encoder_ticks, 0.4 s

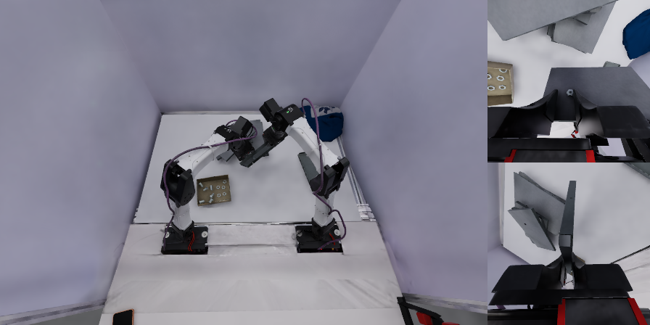R joints 33 112 124 -85 15 86, 356 -79 240, 37 -5 -93, -76 -58 -27, 13. L joints -38 106 96 -54 -2 -69, 334 12 171, 37 -24 -90, 45 -80 40, 36. Camera -167 40 969, 50 -1 -87, -1 -100 0
2427,3326,3459,1086,2218,3031,13,1616,3256,3145,1432,2023,1261,36

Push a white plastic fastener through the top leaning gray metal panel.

2429,3321,3449,1097,2229,3044,0,1651,3277,3219,1406,2042,1299,38
